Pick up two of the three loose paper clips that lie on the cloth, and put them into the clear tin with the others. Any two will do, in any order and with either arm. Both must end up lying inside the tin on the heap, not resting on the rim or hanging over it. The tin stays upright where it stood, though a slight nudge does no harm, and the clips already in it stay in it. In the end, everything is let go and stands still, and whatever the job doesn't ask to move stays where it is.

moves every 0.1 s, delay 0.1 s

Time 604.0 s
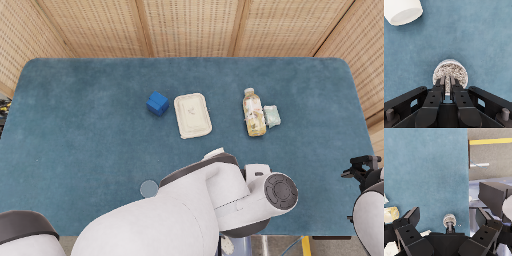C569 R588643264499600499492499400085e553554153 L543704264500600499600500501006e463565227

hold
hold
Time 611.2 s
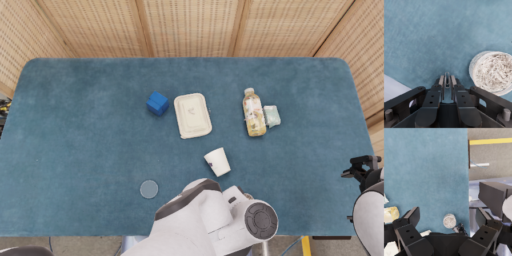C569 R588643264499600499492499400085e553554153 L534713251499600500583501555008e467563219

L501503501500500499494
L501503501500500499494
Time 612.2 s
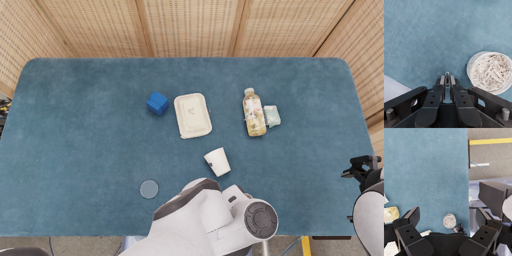C569 R588643264499600499492499400085e553554153 L534709252500600501584500555006e465561217

L503476502500508501494
L508481508499516500494
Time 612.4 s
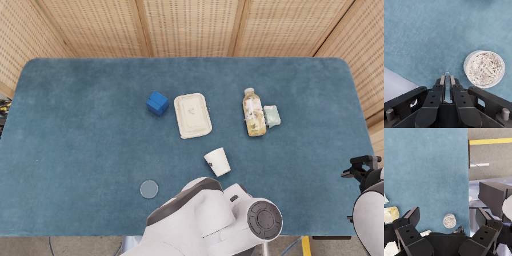C569 R588643264499600499492499400085e553554153 L535705252500600501585500553006e463560216

L513486516499518500494
L514488517499518500494
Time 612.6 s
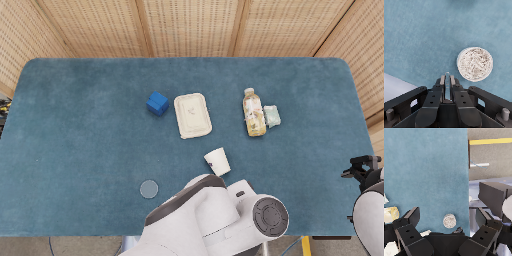C569 R588643264499600499492499400085e553554153 L537701256500600501593500538006e462559216

L509495508499511501494
L508497507499509500494
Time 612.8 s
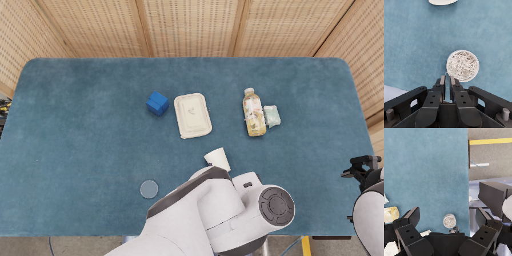C569 R588643264499600499492499400085e553554153 L540699258500600500596500529006e462560217

L508498508500511500494
L510497512500510500494
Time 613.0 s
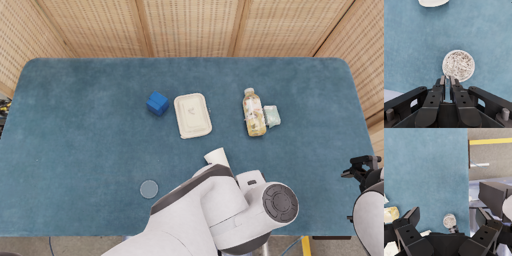C569 R588643264499600499492499400085e553554153 L541699259500600500597500523006e463560218

L506498506500507501494
L505501503499506500494
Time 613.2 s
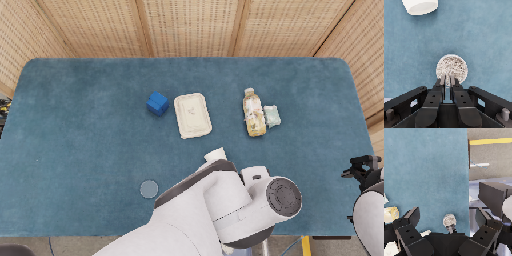C569 R588643264499600499492499400085e553554153 L543699262500600500599500515006e464561220

L503503502500506500494
L503505504500506500494
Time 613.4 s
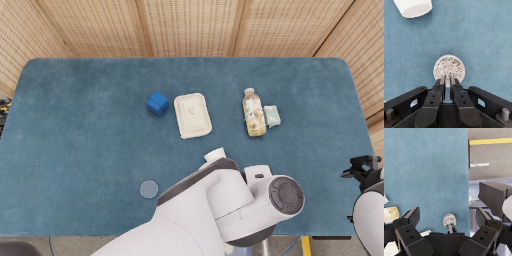C569 R588643264499600499492499400085e553554153 L544699262500600500599500512006e464562221

L504504503500506500494
L504503503499506500494
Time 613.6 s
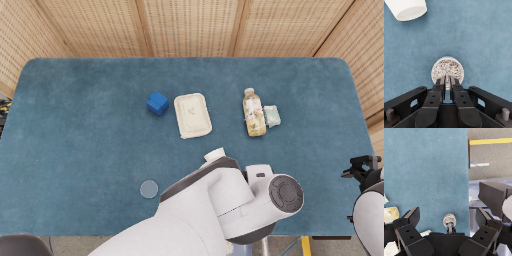C569 R588643264499600499492499400085e553554153 L544701263500600500600500507006e465563222

L504503504500506500494
L502502502500504500494
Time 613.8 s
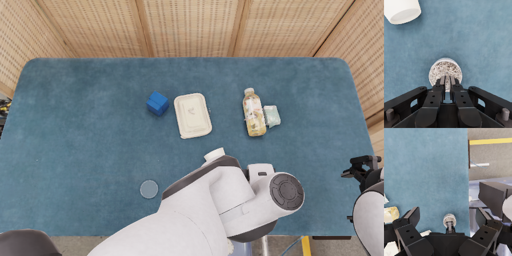C569 R588643264499600499492499400085e553554153 L545702264500600500600500502006e466564223

hold
L500498499
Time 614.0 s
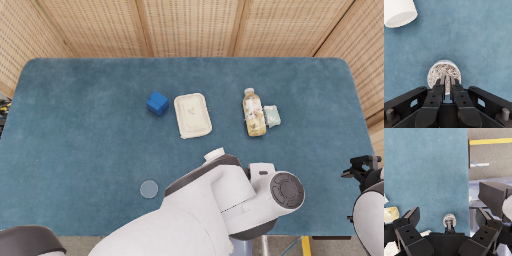C569 R588643264499600499492499400085e553554153 L545702264500600500600500500006e466564224

L500498499
L500498499
hold
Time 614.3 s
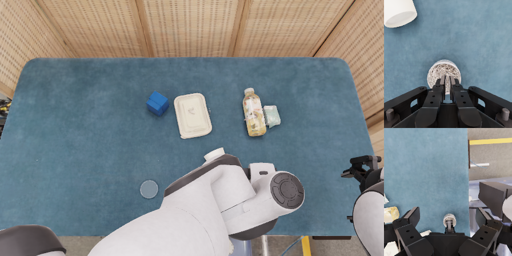C569 R588643264499600499492499400085e553554153 L546702264500600500600500500006e466564224

hold
hold
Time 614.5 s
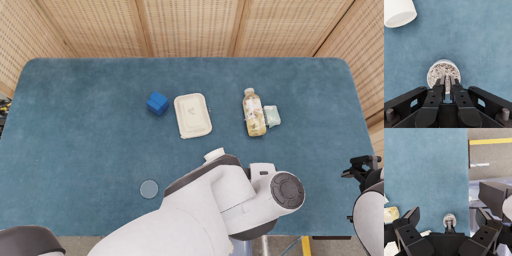C569 R588643264499600499492499400085e553554153 L546702264500600500600500500006e466564224

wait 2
L498502499
L497505499
L498506499
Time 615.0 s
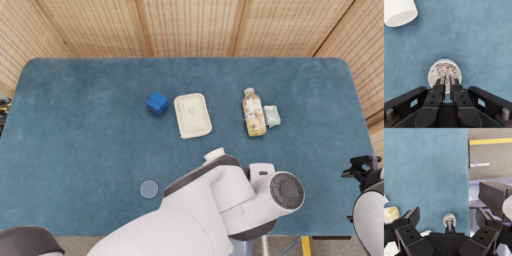C569 R588643264499600499492499400085e553554153 L545702264500600500600500500006e466564224

L500505500
L500504501
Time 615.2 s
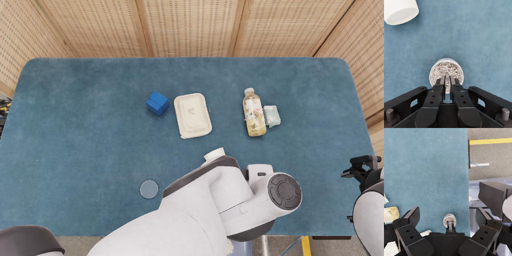C569 R588643264499600499492499400085e553554153 L544703263500600499600500500006e466564224

L500502501
L501501501
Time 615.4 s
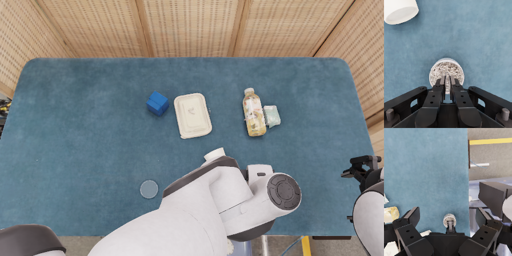C569 R588643264499600499492499400085e553554153 L544704263500600499600500500006e466564224

hold
hold
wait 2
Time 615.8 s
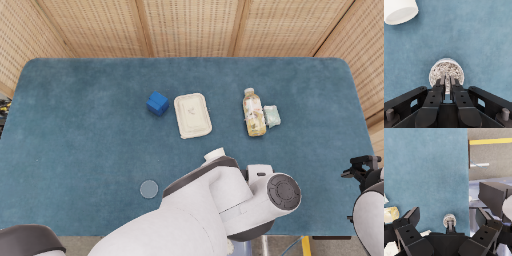C569 R588643264499600499492499400085e553554153 L544704263500600499600500500006e466564224

hold
hold
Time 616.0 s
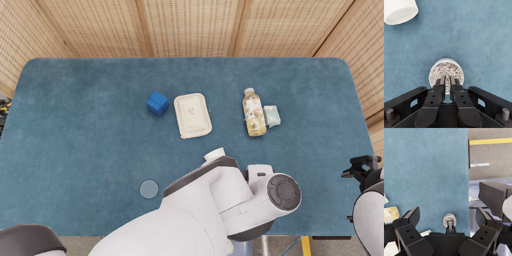C569 R588643264499600499492499400085e553554153 L545704263500600500600500500006e466565224

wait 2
L500496501500500500540
L500491501500500500540
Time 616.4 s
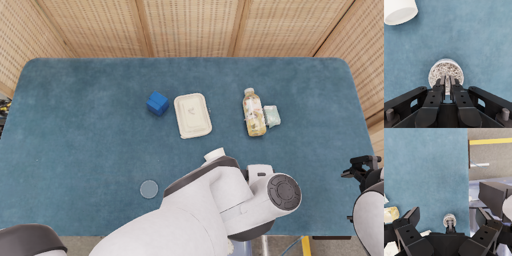C569 R588643264499600499492499400085e553554153 L545704264500600500600500500008e466564224

L499479500500500500540
L498470498499500500540
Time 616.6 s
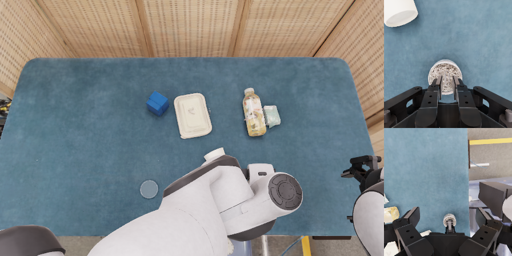C569 R588643264499600499492499400085e553554153 L545702264500600500600500500021e465564223

L498458498499500500540
L498452498499500500540
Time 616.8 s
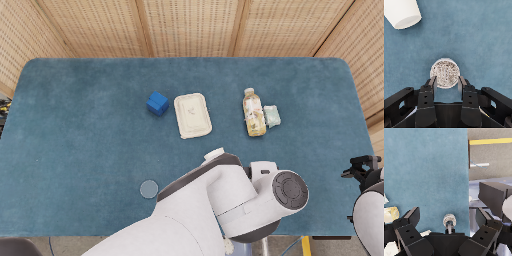C569 R588643264499600499492499400085e553554153 L545695264500600500600500501037e462561220

L498453498499500501540
L498459497499500501535
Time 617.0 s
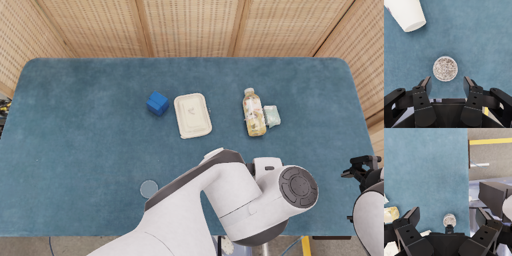C569 R588643264499600499492499400085e553554153 L545684264500600500600500501054e458558216

L499480498499500500527
L499495499499500500518
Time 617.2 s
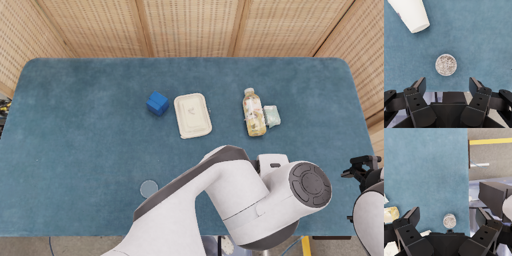C569 R588643264499600499492499400085e553554153 L545677264500600500600500501071e456556212

L498504499499500500510
hold
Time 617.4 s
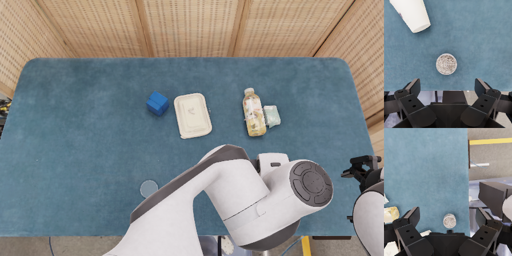C569 R588643264499600499492499400085e553554153 L545677264500600499600500501085e455555212

hold
hold
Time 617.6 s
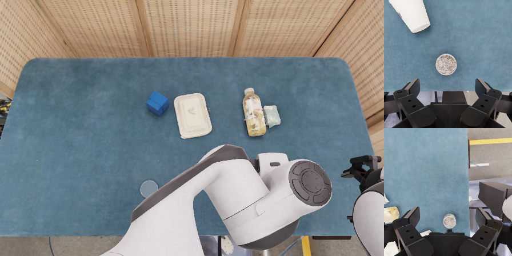C569 R588643264499600499492499400085e553554153 L545677264500600500600500501084e455555212

hold
hold
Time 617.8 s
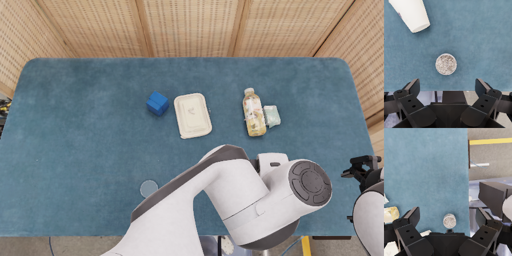C569 R588643264499600499492499400085e553554153 L545677264500600499600500501084e455555212

hold
hold
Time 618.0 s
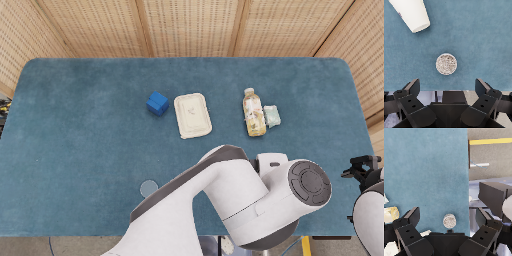C569 R588643264499600499492499400085e553554153 L545677264500600499600500501084e455555212

hold
hold
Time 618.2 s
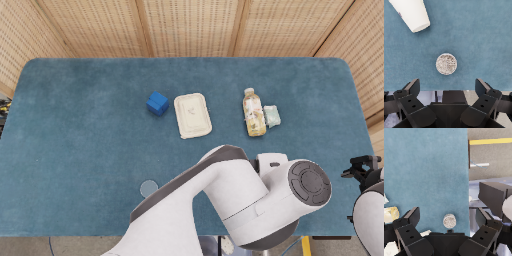C569 R588643264499600499492499400085e553554153 L545677264500600499600500501084e455555212

hold
hold
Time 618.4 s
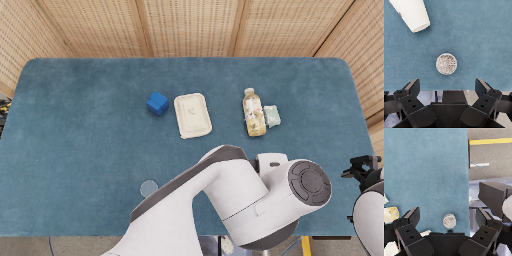C569 R588643264499600499492499400085e553554153 L545677264500600499600500501084e455555212

hold
hold
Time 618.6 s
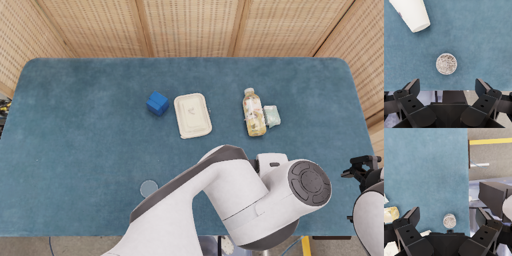C569 R588643264499600499492499400085e553554153 L545677264500600499600500501084e455555212

hold
hold
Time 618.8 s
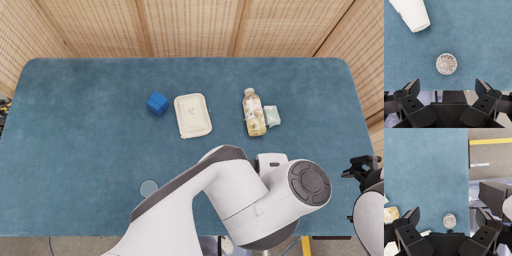C569 R588643264499600499492499400085e553554153 L545677264500600499600500501084e455555212

hold
hold
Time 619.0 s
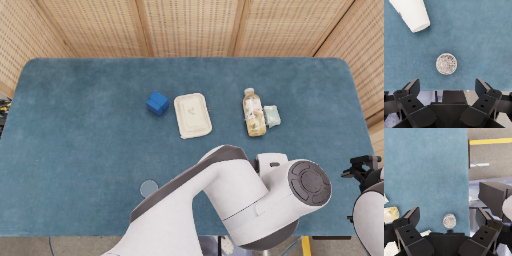C569 R588643264499600499492499400085e553554153 L545677264500600499600500501084e455555212

done
